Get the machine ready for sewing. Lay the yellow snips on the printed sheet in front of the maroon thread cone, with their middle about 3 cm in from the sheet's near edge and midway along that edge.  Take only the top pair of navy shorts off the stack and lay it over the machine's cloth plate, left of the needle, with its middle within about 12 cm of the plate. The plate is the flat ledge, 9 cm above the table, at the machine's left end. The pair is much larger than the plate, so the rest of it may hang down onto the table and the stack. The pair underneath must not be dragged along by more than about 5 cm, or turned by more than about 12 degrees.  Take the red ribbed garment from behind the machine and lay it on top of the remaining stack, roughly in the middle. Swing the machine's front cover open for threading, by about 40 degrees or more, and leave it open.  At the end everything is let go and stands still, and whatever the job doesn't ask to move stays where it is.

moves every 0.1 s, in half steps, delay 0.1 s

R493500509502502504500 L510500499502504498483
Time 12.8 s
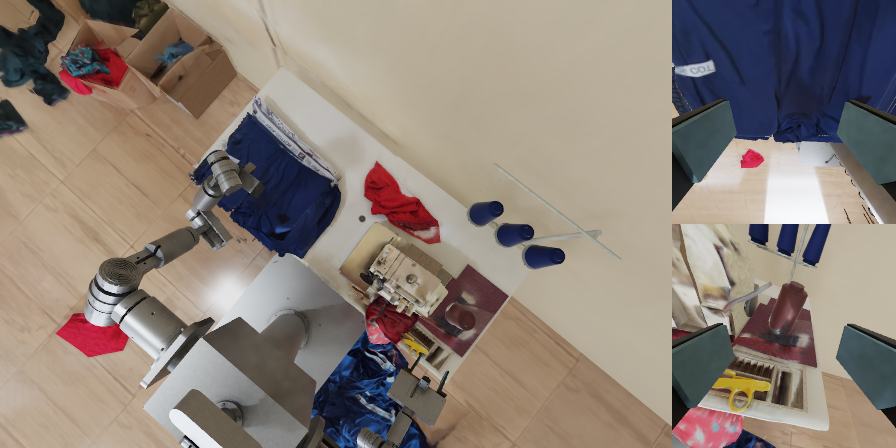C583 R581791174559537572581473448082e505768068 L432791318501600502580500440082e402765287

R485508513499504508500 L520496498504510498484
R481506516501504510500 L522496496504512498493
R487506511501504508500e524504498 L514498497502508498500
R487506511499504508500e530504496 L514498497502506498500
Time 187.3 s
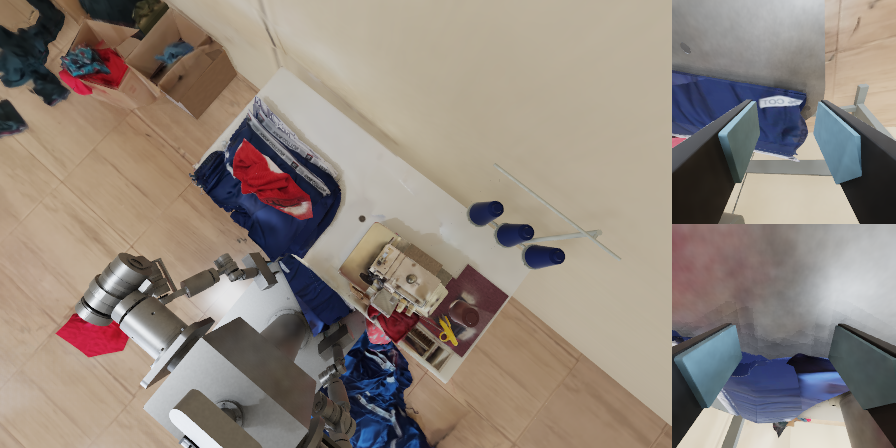C583 R500912179489595530420509441070e508786130 L435895246530595508444511582044e365787225

hold
hold
hold
hold
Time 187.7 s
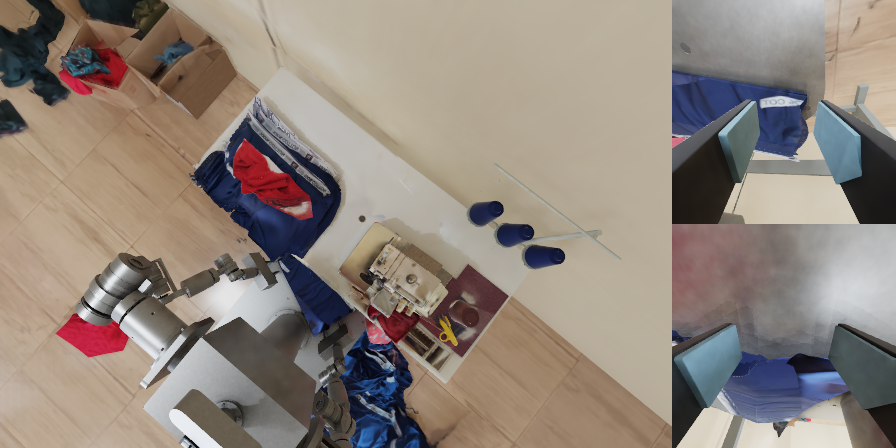C583 R500912179489595530420509441070e508786130 L435895246530595508444511582044e365787226

L507504509500502498500
L513508517
L509506515
L511506513
L513508515
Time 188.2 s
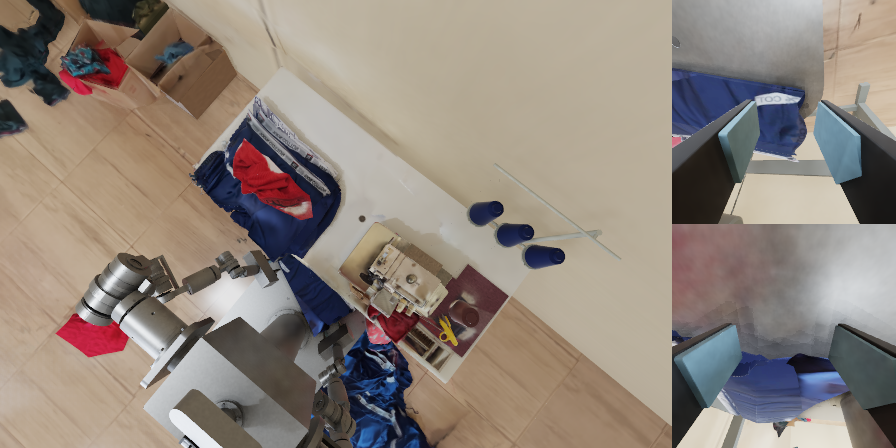C583 R500912179489595530420509441070e508786130 L436897249530595508444511582044e367788228

L513508517
L511508515
L511506513502500498500
L511506511
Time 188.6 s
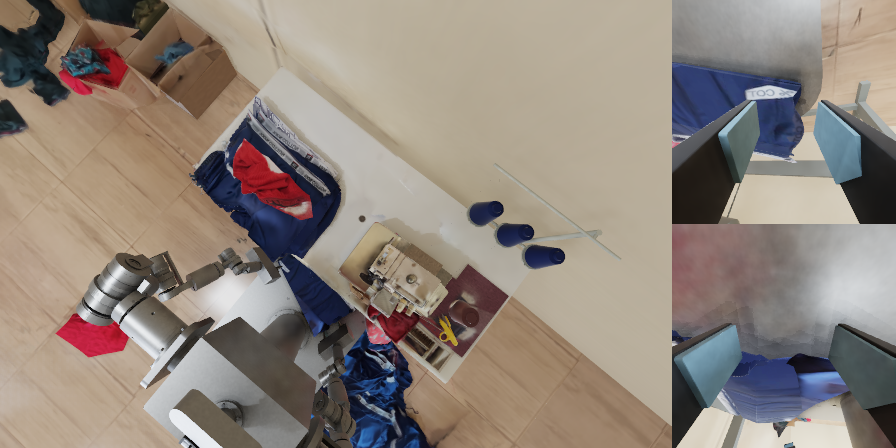C583 R500912179489595530420509441070e508786130 L438898253530595508444511582044e370788231

L507504507
L507504509
L507504509
L507504509
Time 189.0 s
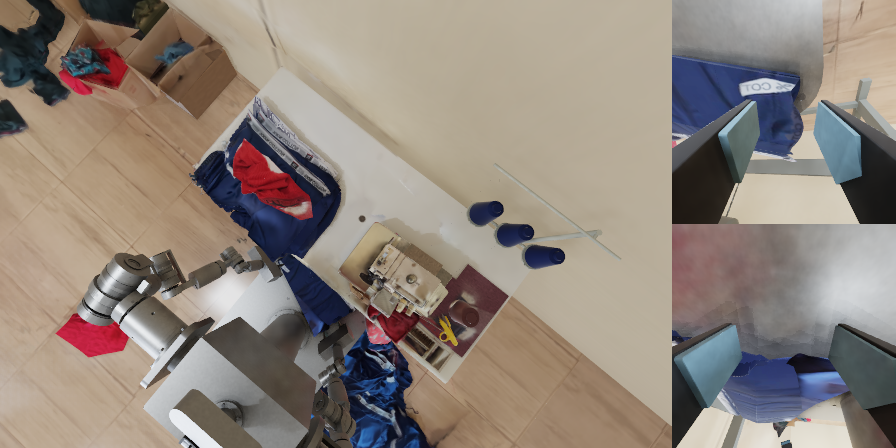C583 R500912179489595530420509441070e508786130 L440899254531595508444511582044e372789232

L505504506
L505502506
L505502506
L506502504
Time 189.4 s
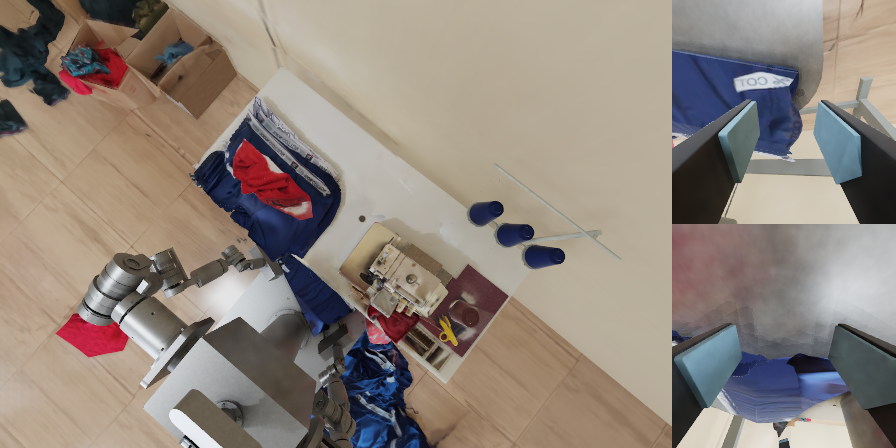C583 R500912179489595530420509441070e508786130 L441900256531595508444511582044e374789234

L504502504
L504502504
L504502502
L504502502
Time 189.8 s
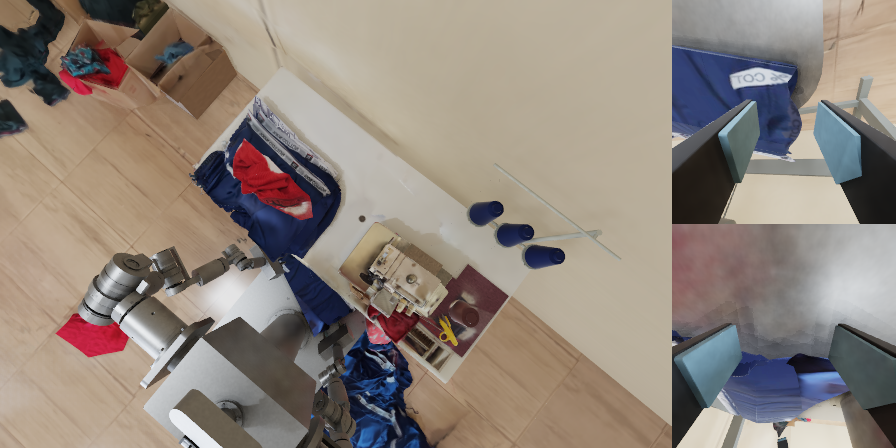C583 R500912179489595530420509441070e508786130 L442901257531595508444511582044e375789235

L502502502
L504502504
L504502504
L504502504
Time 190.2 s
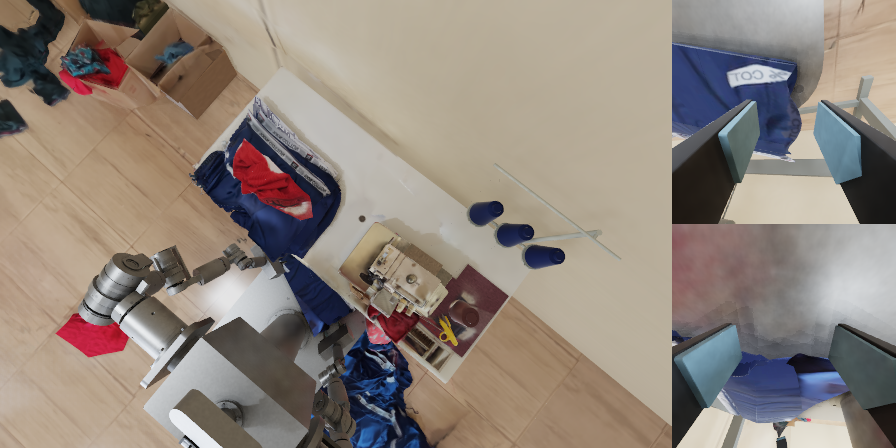C583 R500912179489595530420509441070e508786130 L442901258531595508444511582044e376789236

L504502502
L504502502
L504502504
L502502504
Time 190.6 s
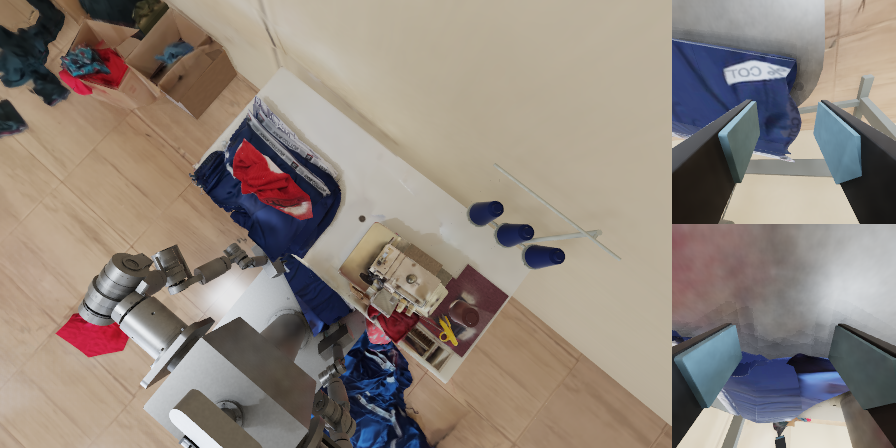C583 R500912179489595530420509441070e508786130 L443902258531595508444511582044e377789236

hold
hold
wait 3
L502502500
hold
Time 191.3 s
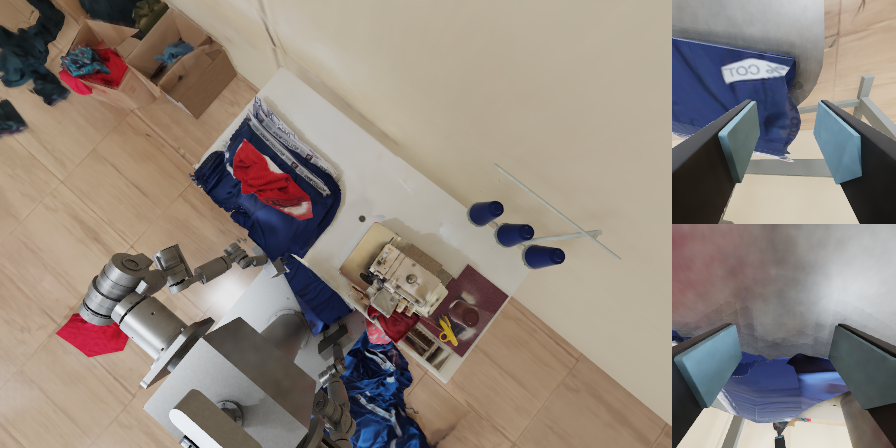C583 R500912179489595530420509441070e508786130 L443902259531595508444511582044e377789237

L500504500
L500504500
L502504500
L502506500
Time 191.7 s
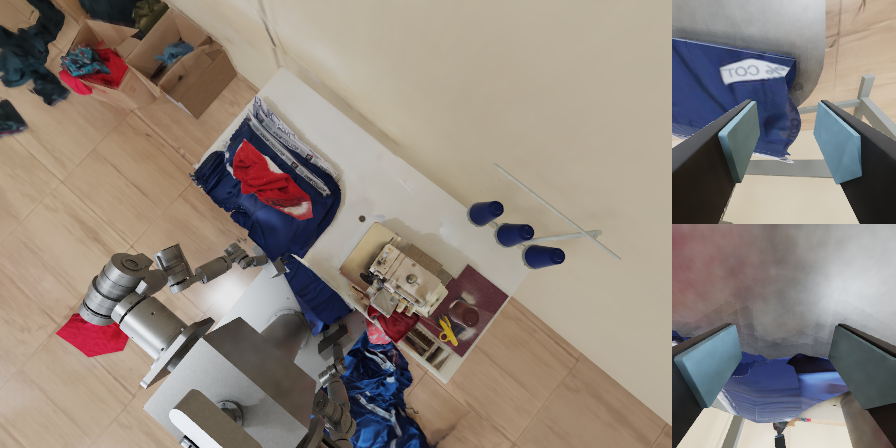C583 R500912179489595530420509441070e508786130 L443902259531595508444511582044e378789237

L502506500
L502504500
L502504500
L500506500
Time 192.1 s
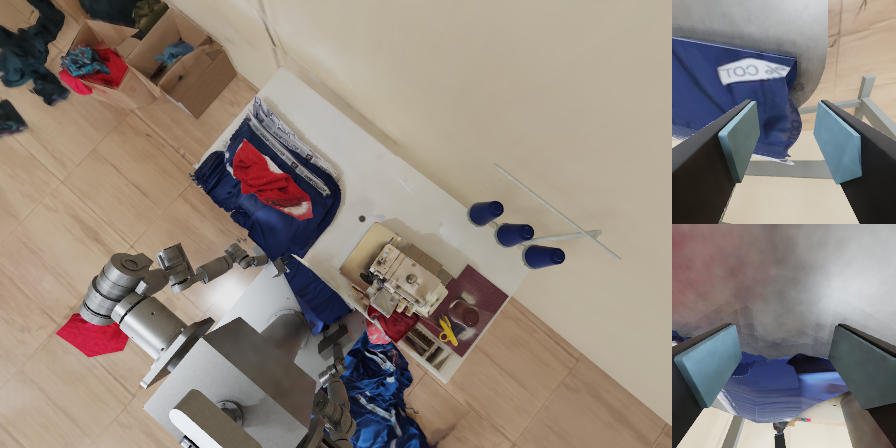C583 R500912179489595530420509441070e508786130 L444903259531595508444511582044e379789237

L500506500
L500504500
L502504500
L502504502
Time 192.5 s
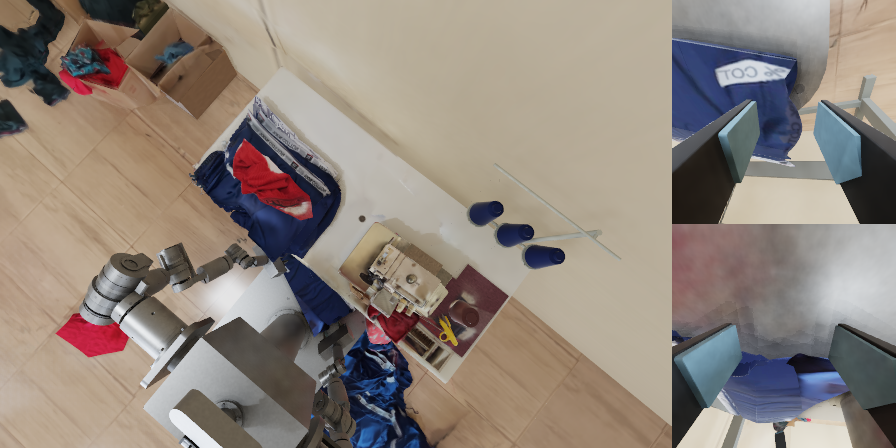C583 R500912179489595530420509441070e508786130 L444904259531595508444511582044e380789238

L502504502
L500506500
L500506500
L502506500
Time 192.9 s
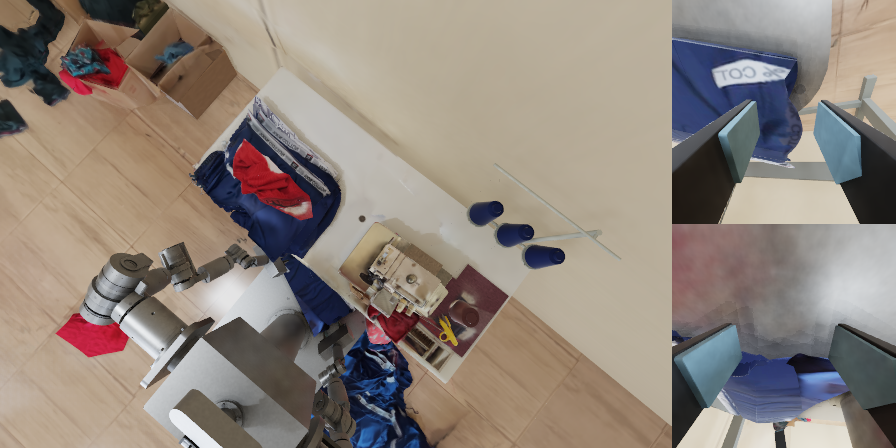C583 R500912179489595530420509441070e508786130 L444905259531595508444511582044e381789238

L502504500
L502502500
L500504502
L500506502
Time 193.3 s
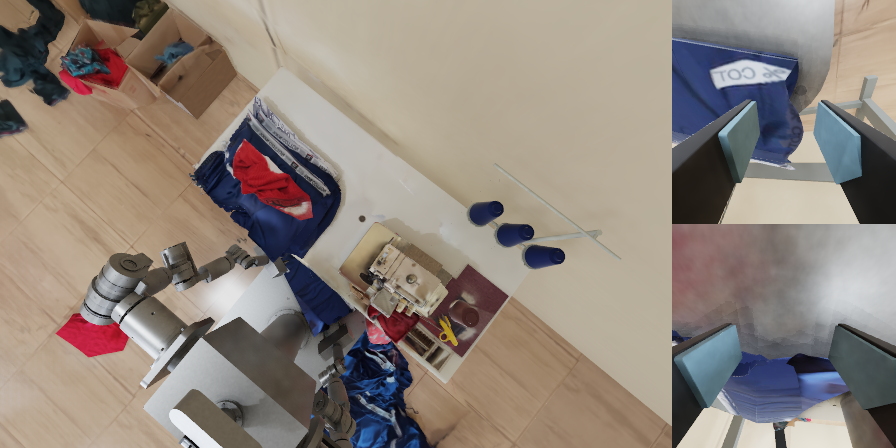C583 R500912179489595530420509441070e508786130 L444906259531595508444511582044e382789239

L500506500
L502504500
L502504500
L502506500
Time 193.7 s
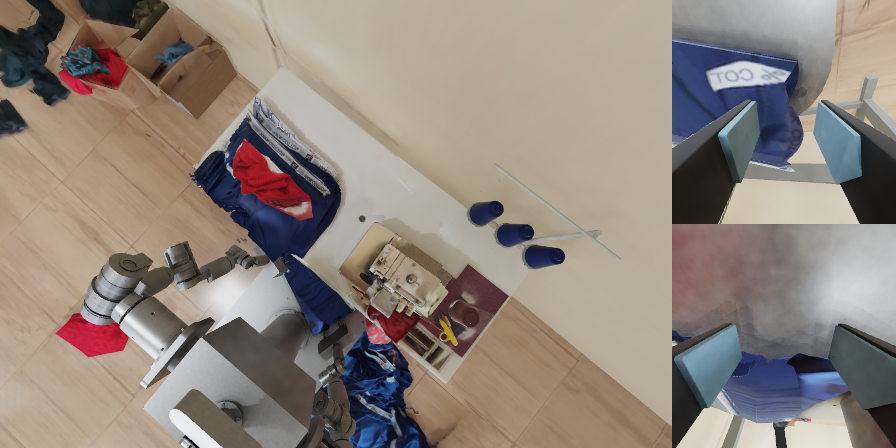C583 R500912179489595530420509441070e508786130 L444907259531595508444511582044e384788239

L500504500
L500504502
L500506502
L500506500
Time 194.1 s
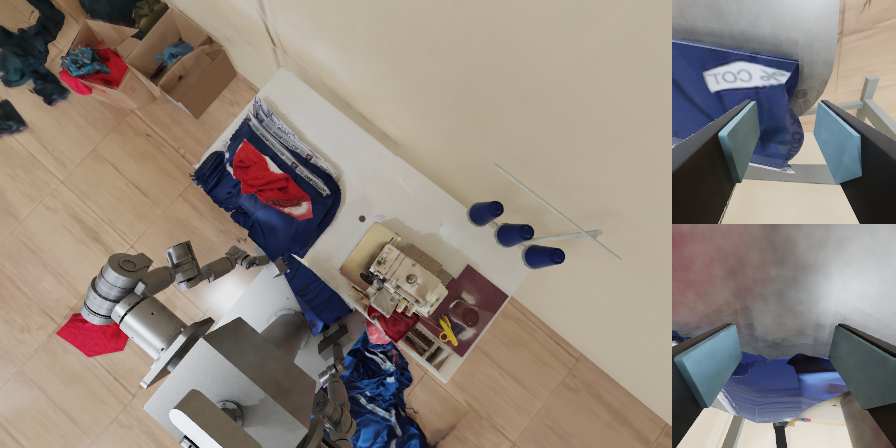C583 R500912179489595530420509441070e508786130 L444908259531595508444511582044e385788240

L502504500
L500504500
L500504502
L500504502
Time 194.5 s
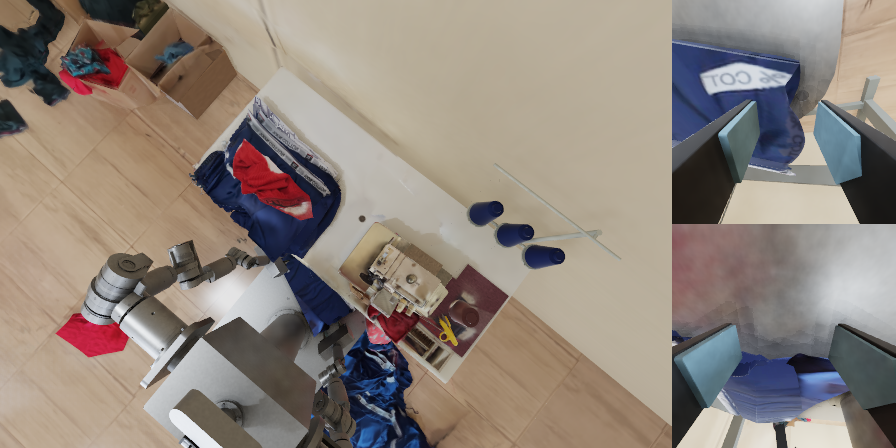C583 R500912179489595530420509441070e508786130 L444909258531595508444511582044e387788240

L500504502
L500506502
L500504500
L500504500
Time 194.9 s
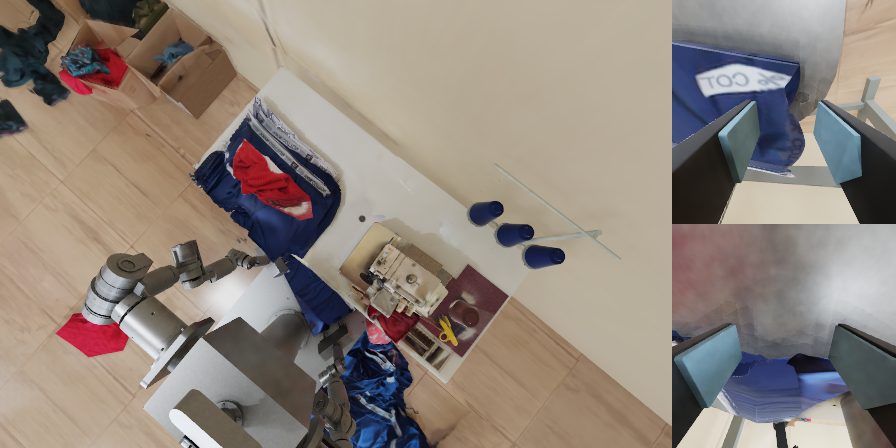C583 R500912179489595530420509441070e508786130 L444910258531595508445511582044e389788240

L500506502
L500506502
L500504502
L500504500
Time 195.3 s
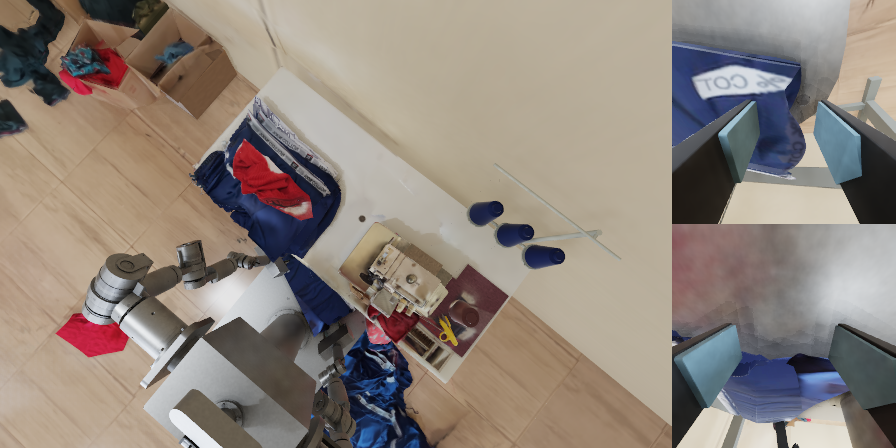C583 R500912179489595530420509441070e508786130 L444911258532595508444512582044e391788240

L500504500
L500500500
L500500500
L498500502
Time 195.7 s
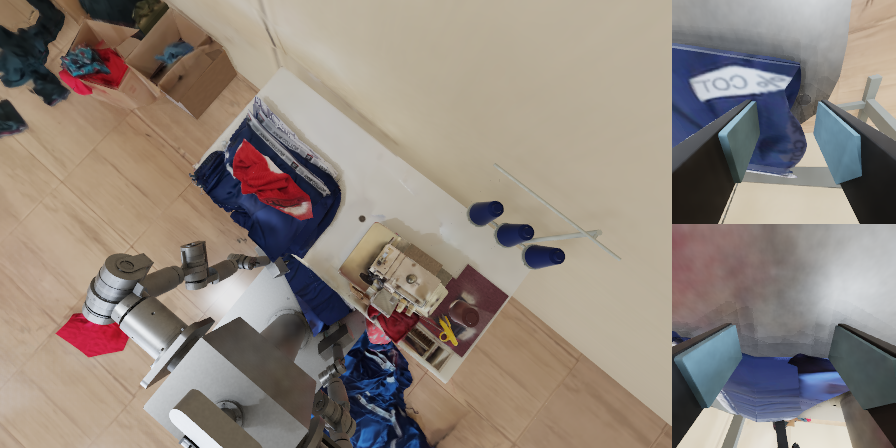C583 R500912179489595530420509441070e508786130 L445911258532594508445511583044e392788239

hold
hold
hold
hold
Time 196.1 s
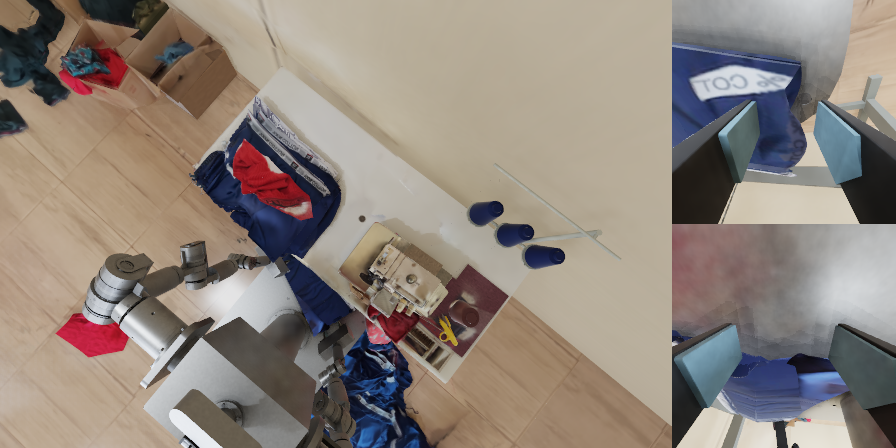C583 R500912179489595530420509441070e508786130 L445911258532594508445511583044e392788239

hold
L500500500500500500485
L500500500500500500485
L500502500500500500479
L500502500500500500483
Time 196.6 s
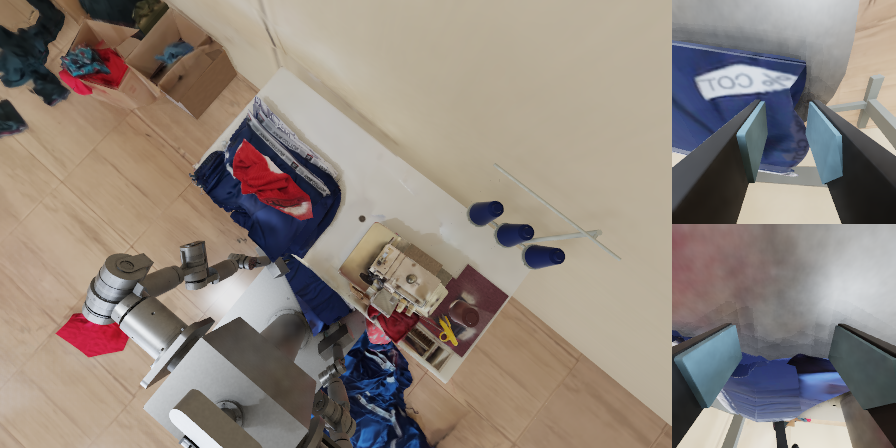C583 R500912179489595530420509441070e508786130 L445911258532594508445512582026e392788239

L498502498500500500478
L500502502500500500483
L500502500500504500490
L500502500502504500491
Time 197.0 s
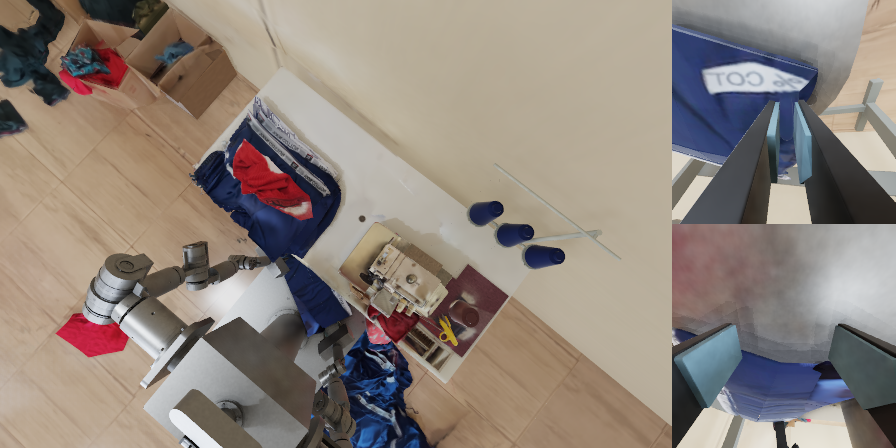C583 R500912179489595530420509441070e508786130 L446911258532594508442513581010e393788239

L498502500502504500491
L500500500
hold
hold
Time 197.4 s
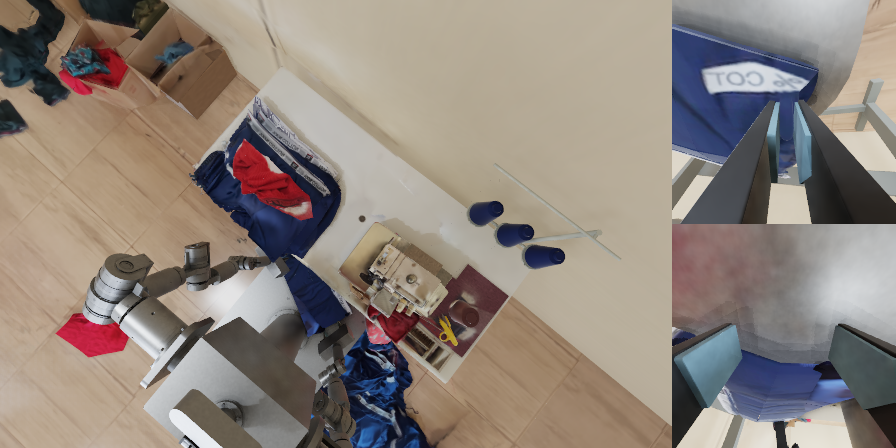C583 R500912179489595530420509441070e508786130 L446911258532594508442513581010e393787239

hold
hold
hold
hold
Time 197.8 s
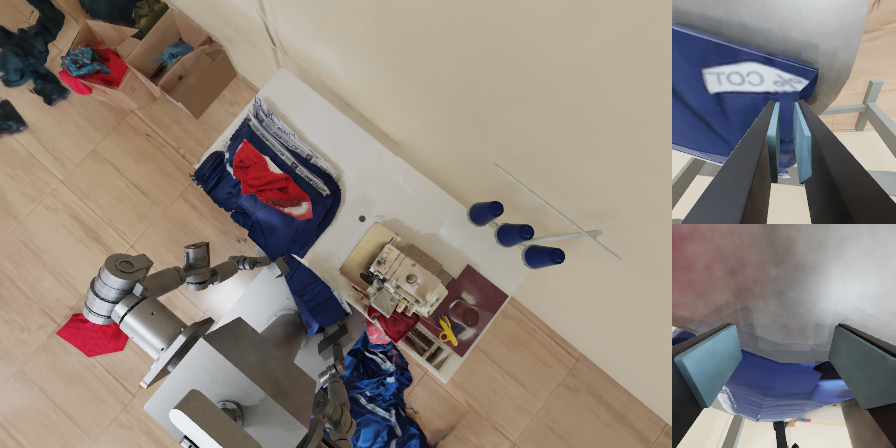C583 R500912179489595530420509441070e508786130 L446911258532594508442513581010e393788239

hold
R505496490498502500500 L498496502500502500491
R510490479496506500500 L498492502500498500491
R506486476496506502500 L496488502500496500491
R497488486 L494492502
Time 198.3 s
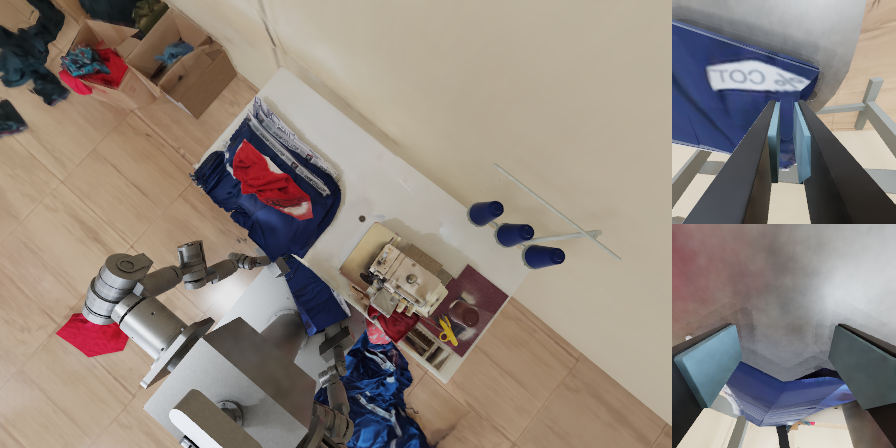C583 R502912177491595529418509444070e507785127 L446910258533594508442513580009e390788240

R495488484498502504500 L494494500500498500492
R506488478496504502500 L498492496498496500492
R510488475496506502500 L496492496498494500492
R510488477496506502500e511502461 L498490496498494500492
